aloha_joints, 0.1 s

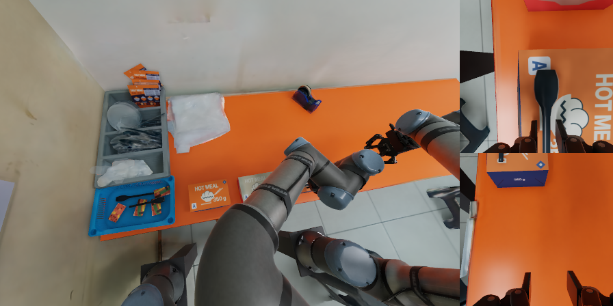R joints -126 -100 -108 -74 106 -128, 340 -626 144, 0 34 -94, 100 0 0, 41. L joints -148 -126 -81 -63 90 212, 264 -355 79, 0 0 -100, 100 0 0, 22. Camera 190 88 777, 37 -15 -92, -18 -98 9
[-2.575, -2.202, -1.409, -1.104, 1.571, 3.704, 0.25, -2.202, -1.745, -1.885, -1.290, 1.847, -2.235, 0.46]

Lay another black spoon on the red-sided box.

[-2.574, -2.181, -1.391, -1.140, 1.570, 3.702, 0.25, -2.202, -1.745, -1.885, -1.290, 1.847, -2.235, 0.46]
